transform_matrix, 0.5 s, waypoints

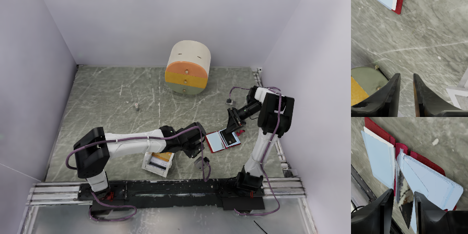R 281 -288 36, -19 70 -69, 28 -64 -72, 26. L 196 -87 125, 29 -51 -81, -45 67 -58, 13. Camera -175 35 938, 51 -5 -86, -3 -100 4
right matrix: 0.942 0.275 -0.190 0.281 0.327 -0.637 0.699 -0.288 0.072 -0.720 -0.690 0.036; gripper: 0.026
left matrix: -0.844 -0.454 0.286 0.196 -0.535 0.673 -0.511 -0.087 0.039 -0.584 -0.811 0.125; gripper: 0.013

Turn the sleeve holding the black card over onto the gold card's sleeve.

right matrix: 0.954 0.225 -0.200 0.255 0.301 -0.715 0.631 -0.253 -0.001 -0.662 -0.749 0.068; gripper: 0.027
left matrix: -0.626 -0.679 0.383 0.192 -0.776 0.495 -0.390 -0.006 0.076 -0.542 -0.837 0.139
